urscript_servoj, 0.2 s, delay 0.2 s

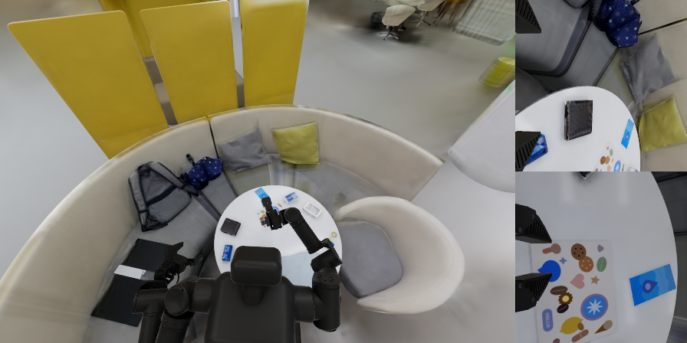R joints -37 -20 35 -97 -107 74 -76, 472 -50 97, 37 15 -92, 40 -92 1, 38. L joints 61 10 48 -153 29 36 -31, 271 344 171, 79 -21 -58, -27 -96 -1, 108. Camera -106 -21 1284, 63 4 -77, 6 -100 0
servoj([-0.6396, -0.3569, 0.6137, -1.6851, -1.8692, 1.2893, -1.3223]) # right
rq_move(165) # right
servoj([1.0704, 0.1780, 0.8332, -2.6787, 0.4985, 0.6302, -0.5491]) # left
rq_move(0) # left

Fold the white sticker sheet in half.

servoj([-0.8025, -0.2525, 0.8065, -1.3836, -1.6478, 1.2050, -1.0266]) # right
rq_move(166) # right
